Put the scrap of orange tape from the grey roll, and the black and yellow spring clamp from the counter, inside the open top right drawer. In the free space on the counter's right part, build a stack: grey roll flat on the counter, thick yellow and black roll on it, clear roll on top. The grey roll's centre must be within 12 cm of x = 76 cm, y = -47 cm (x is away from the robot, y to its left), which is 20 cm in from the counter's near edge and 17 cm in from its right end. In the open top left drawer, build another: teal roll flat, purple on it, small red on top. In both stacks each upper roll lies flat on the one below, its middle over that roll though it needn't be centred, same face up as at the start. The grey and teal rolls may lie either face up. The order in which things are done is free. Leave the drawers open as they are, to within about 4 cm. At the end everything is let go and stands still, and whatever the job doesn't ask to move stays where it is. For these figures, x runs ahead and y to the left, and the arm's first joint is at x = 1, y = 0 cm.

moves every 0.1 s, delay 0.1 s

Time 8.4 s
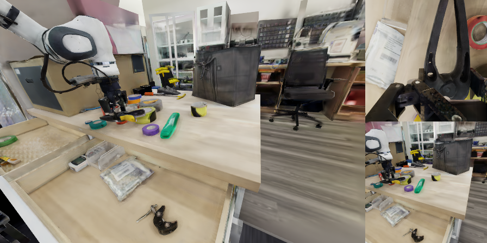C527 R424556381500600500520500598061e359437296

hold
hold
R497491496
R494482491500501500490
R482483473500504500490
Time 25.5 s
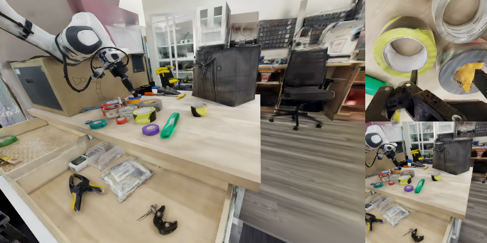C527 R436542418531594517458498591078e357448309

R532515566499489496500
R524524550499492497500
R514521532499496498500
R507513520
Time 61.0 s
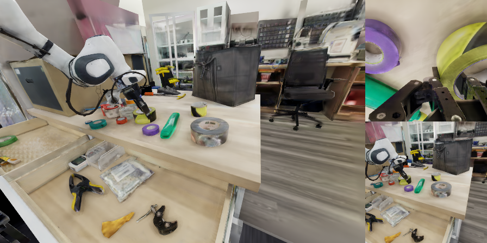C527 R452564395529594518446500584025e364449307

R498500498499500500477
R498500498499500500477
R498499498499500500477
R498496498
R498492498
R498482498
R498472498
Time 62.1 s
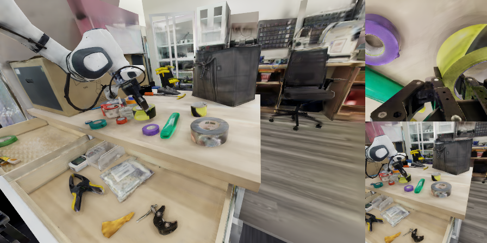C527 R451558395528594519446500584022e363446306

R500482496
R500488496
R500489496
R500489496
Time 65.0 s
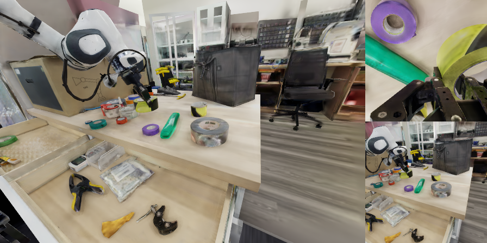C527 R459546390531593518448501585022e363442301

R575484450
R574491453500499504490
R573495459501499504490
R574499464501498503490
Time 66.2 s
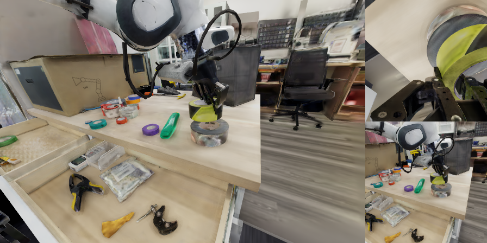C527 R522542345532594513452504588022e392459291

R507524514504496503490
R504519513504496502490
R504510510504497502490
R505504508504497501490
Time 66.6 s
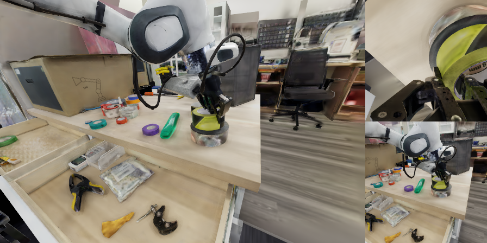C527 R523549346531594513451504587022e396465292

R505500507504497501490
R505499507504497501490
R504500506504497501490
R504501506504497501490
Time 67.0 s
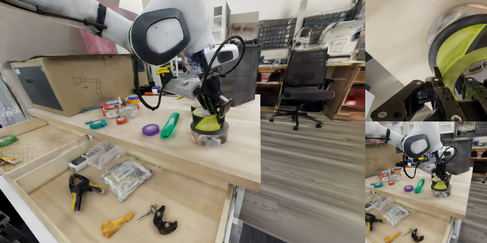C527 R524550346531594513451504587022e396466292

R503501504504498501490
R503501503
R501501502
hold
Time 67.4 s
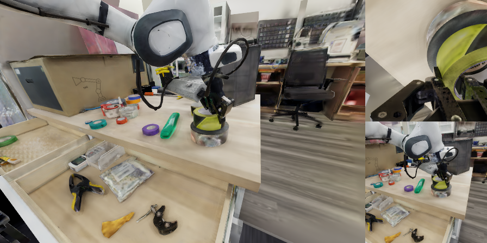C527 R525550347530594517449501586022e397467291

R498500502
R498500501
hold
hold
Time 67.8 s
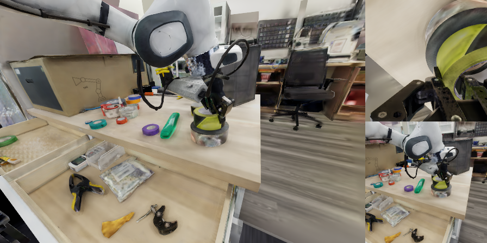C527 R525550348530594518449500586022e397468291

R499500499
R499500499
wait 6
R499499499499500500520
R499499499499500500520
R500499499499500500520
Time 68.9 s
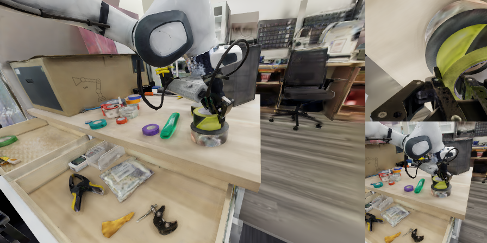C527 R525550348530594518449500586022e397468291

R499500498499500501511
R498490498
R498478499
R494463501
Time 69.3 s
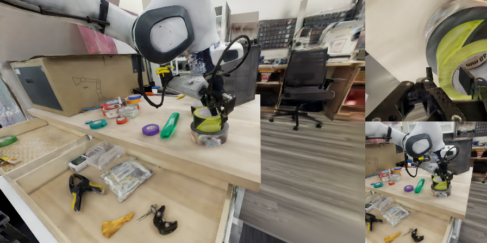C527 R525549348529594517449500586042e397468291

R490452503
R469456514
R450464524
R427483534
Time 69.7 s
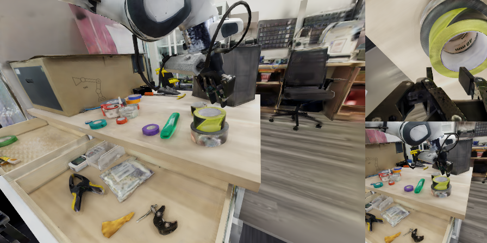C527 R523535351530594519448499586042e394462291

R411498538
R403508538
R401512536498500499500
R401513533
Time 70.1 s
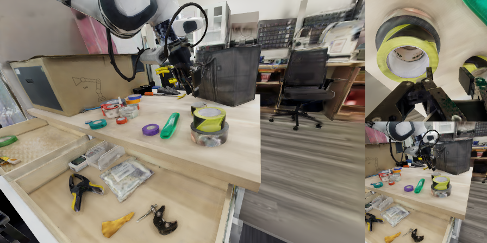C527 R501532367528594519448499585042e382451295

R402512531
R403511530
R404510531499499499500
R406509533
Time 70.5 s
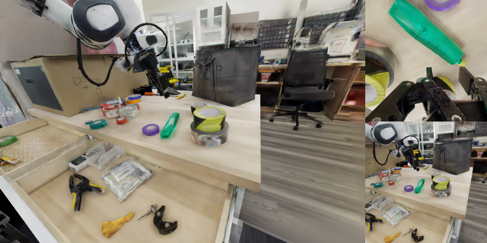C527 R473536382528594518448500585042e368442297

R408509534
R410509535
R411510536
R417515534
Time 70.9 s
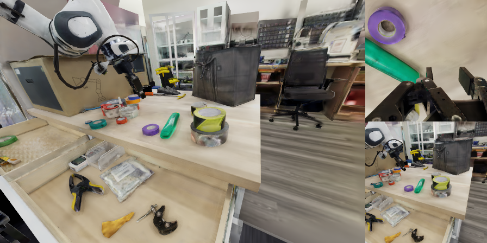C527 R446538396527595517447500585042e357438299

R422520533
R444526522
R464529513501499497500
R486523504501499497500
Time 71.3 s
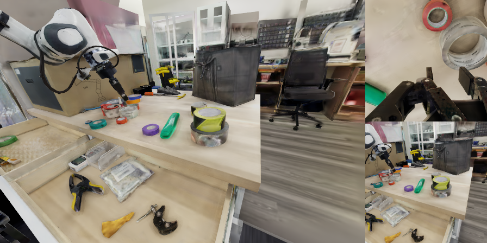C527 R422543407526595517447500585042e350437301

R499516499501499497500
R503509498501499497500
R502505499
R500504500
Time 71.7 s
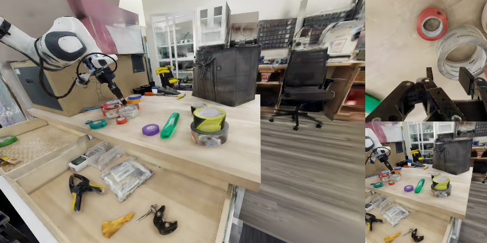C527 R421547407527595517447500585042e349438303

R499504500
R498504500
R497503500
R497502500
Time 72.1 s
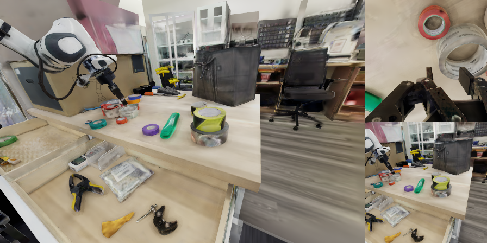C527 R421548407529594518446501584042e349438303

R497500501
R498499501
hold
hold
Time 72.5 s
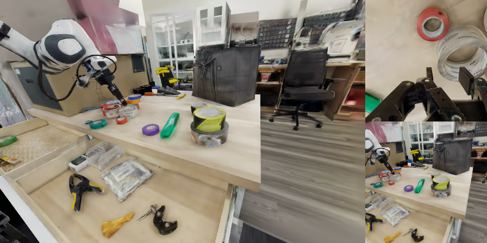C527 R420549407529594518446500584042e349439303

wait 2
R503508503
R506517507
R508527509
R510535511
R511536511
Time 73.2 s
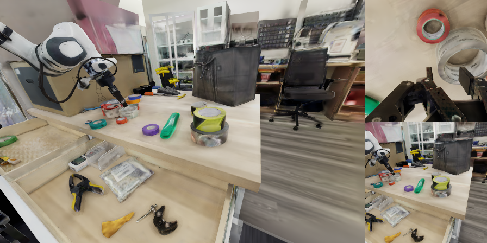C527 R420552407529594518446501584042e349440304

R511533511
R511528511
R510525511
R508517511
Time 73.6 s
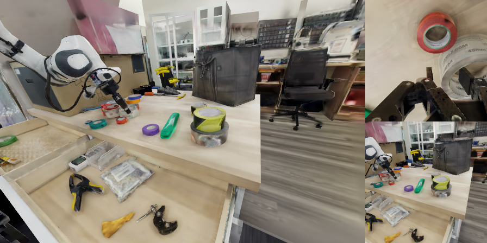C527 R422560408530594517445502584042e351444308

R507511510
R505506509
R505504508
R504503507
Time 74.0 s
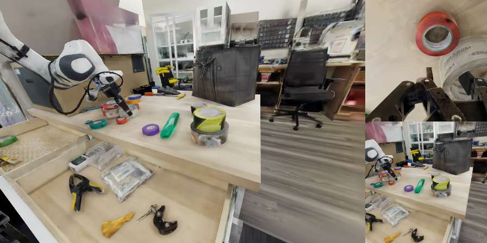C527 R423563409530594517446502584042e352446310

R504504505
R503504503
R502503502
hold
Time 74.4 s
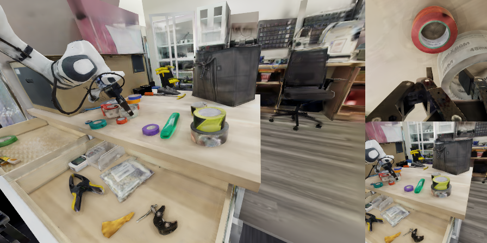C527 R424564410529594518447500585042e353447311

hold
R499499499
R499499498
R499499498
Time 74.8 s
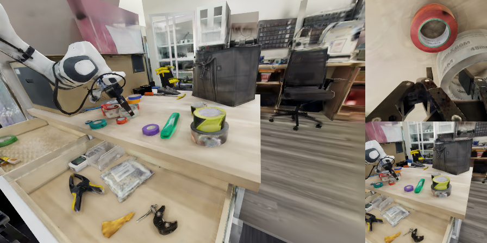C527 R424564411529594518446500584042e353448311

R499499498
R499499498
R499499498
R499499498
R499499498
R499499498
R499499498
R499499498
R499499498
R499499498
R499499498
R499498498
R499498499500501500460
R499498499500501500460
R499499499500500500461
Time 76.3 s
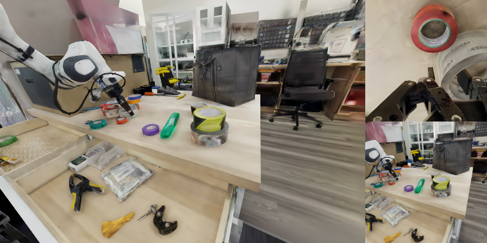C527 R424564411529594518446500584033e353448311

R499499499500500500472
R499500499500500500482
R499500499500500500483
R499500499500500500483
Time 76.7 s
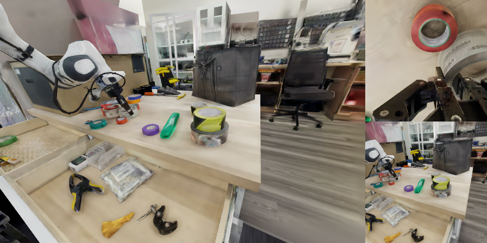C527 R424564410529594518446500584017e353447311

hold
R499496499
R499492500
R500482500
R500472501
R500467501
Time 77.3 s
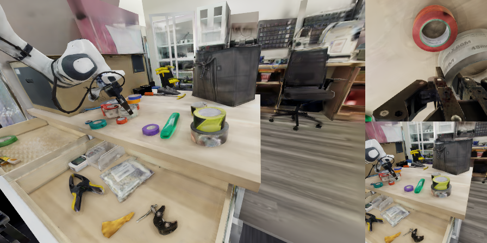C527 R424562410528594518446500584016e353446310

R500466501
R501476501
R502486500
R502494500
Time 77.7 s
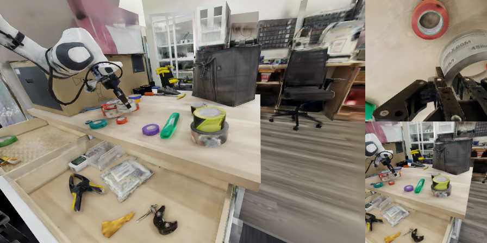C527 R423554410528594518447499585016e352443307

R503499500
R503500500
R503499501
R503498502
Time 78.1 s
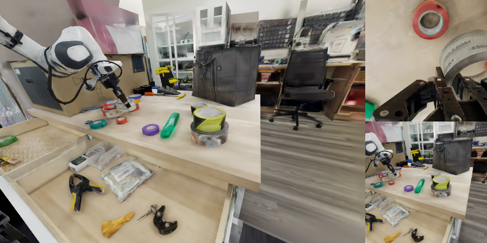C527 R423553410528594518447499585016e352442306

R503498502
R503499502
R503499502
R502500502
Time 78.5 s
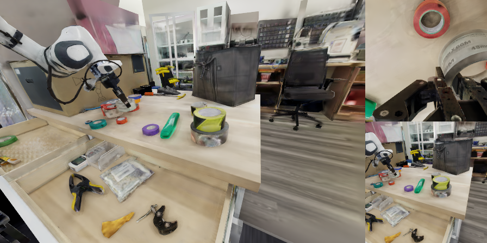C527 R423553410528594518446500584016e351442307

R502500502
R501500502
R501500502
R501500502
R501500502
R501500502
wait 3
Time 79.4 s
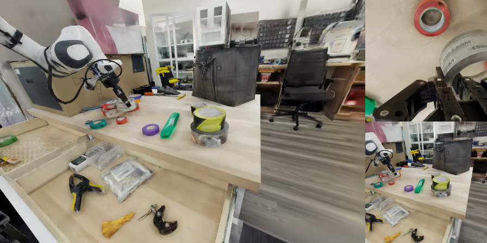C527 R424553410529594518446500584016e351442307

R501502501
R501502501
hold
hold
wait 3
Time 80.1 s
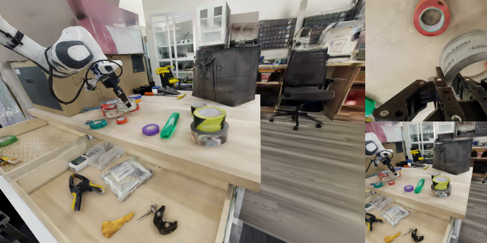C527 R424553410529594518446501584016e351443307

hold
R503488498
R505476496
R521462485
R535451473
R553452459499500501490
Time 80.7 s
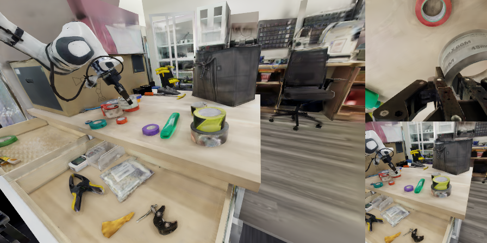C527 R428548410530594518447500585016e352442306

R565458449
R570470445
R569481446500499503490
R568488449500498503490
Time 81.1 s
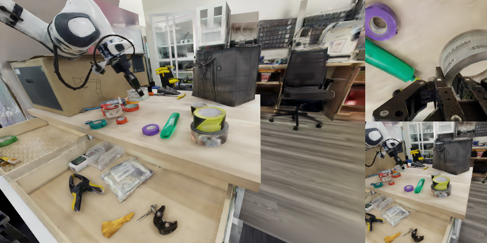C527 R447537398532593517449502586016e357438300

R567491453500498503490
R568491456501498503490
R571492459501498503490
R573494461501498503490
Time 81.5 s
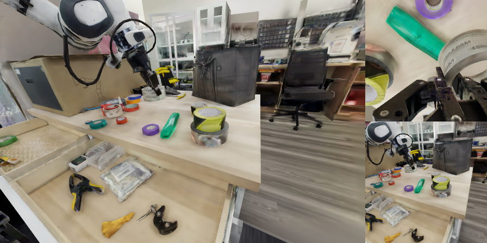C527 R473532378532594515451503587016e366439295

R574495462501497502490
R576495464502497502490
R577495464502497502490
R577497466502497502490
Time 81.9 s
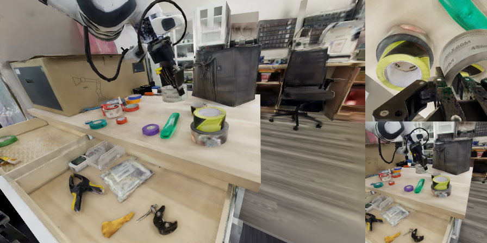C527 R496530362531594514452503587016e376445293

R577499467503497502490
R564507477503497502490
R552515486503497501490
R532523499503496501490
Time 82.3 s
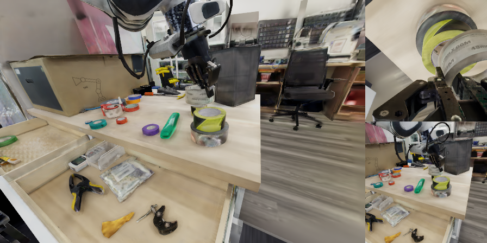C527 R518529348531594513453503588016e389455291

R516526509503496501490
R506523514503496501490
R502517514504496501490
R502508511504497500490
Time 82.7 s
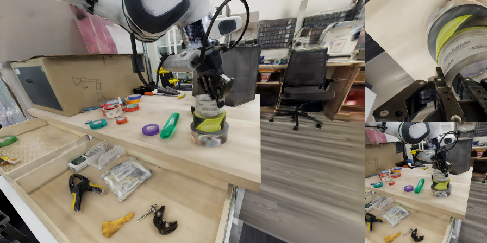C527 R523537346530595513452503588016e394462291

R502502508504497499490
R502498507504497499490
R502498507504497500490
R501498507504497500490
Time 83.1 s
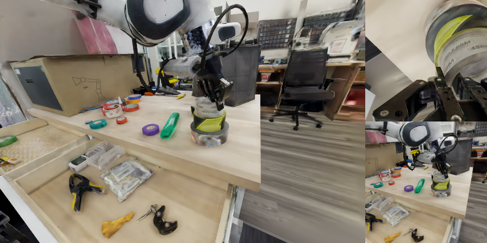C527 R523539347530595513452503588016e395464291

R501498507504497500490
R501499505503498500490
R501499503
hold
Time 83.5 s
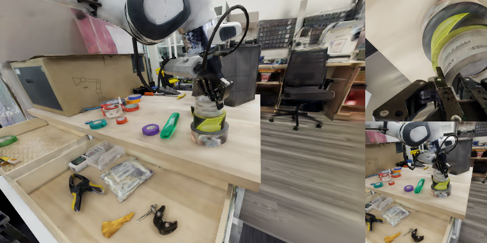C527 R523539349529594516450501587016e395464291

hold
hold
hold
hold
R501501500500500500540
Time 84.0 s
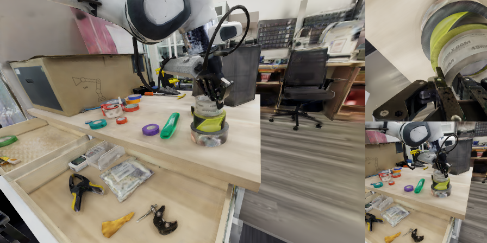C527 R523538349529594517450500586016e395464291

R501500500500500500540
R500500500500500500540
R500501499500500500540
R499489499500500500540
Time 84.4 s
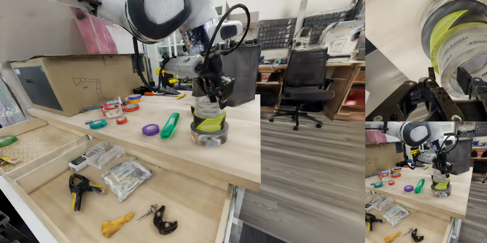C527 R524538349529594517450500586042e395464291

R499477499500500500540
R495462500499500500531
R489452500499500502522
R465456505498500503512
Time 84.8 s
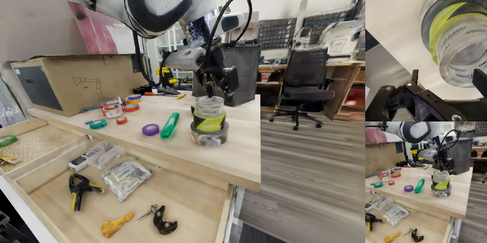C527 R525532350531593518449500586081e395463291

R445463509497500504500
R419482515495500506500
R400497516493500508500
R389509515492500508500
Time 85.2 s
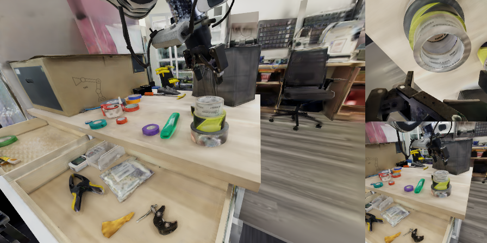C527 R514522358529594520447498585088e388455291

R387514511493500507500
R387516507493500507500
R388516504493500507500
R390515504493500507500
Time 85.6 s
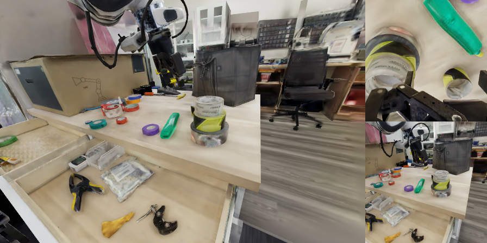C527 R485526369521597516444498583088e374443292

R392514505493500506500
R394514506493499506500
R395514507493499505500
R396514507493499505500
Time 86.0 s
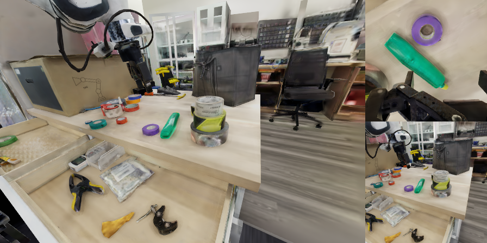C527 R456530377513598511442499581088e363435291

R397514507493499505500
R399514507493500505500
R400514506493500505500
R403517505493500505500
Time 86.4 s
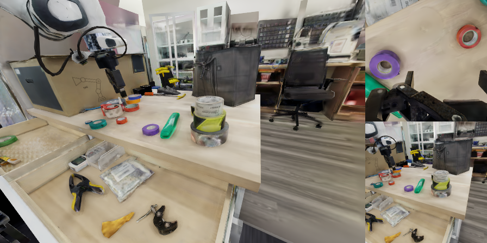C527 R426535387507599508439498579088e355432290

R405519505493500504500
R415529502493500503500
R424537501493500502500
R449540495494501501500
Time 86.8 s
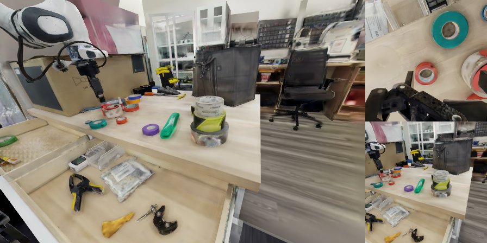C527 R398542394500600504437497578088e349431292

R471541493496502499500
R490530490497502498500
R499518488498502498500
R501508489498502498500
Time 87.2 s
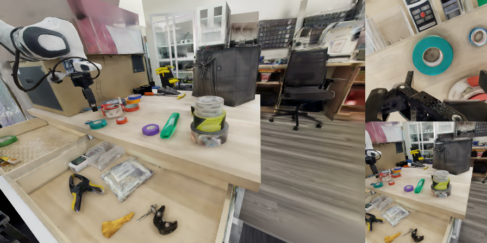C527 R387552396499600501436498577088e348433296

R501502489498502498500
R501500489498502498500
R501500489498502498500
R501500489
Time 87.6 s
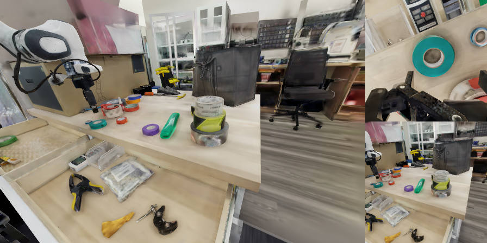C527 R387553396499600501437499577088e348434296

R500500490
R499498492
R498497495
R498497497
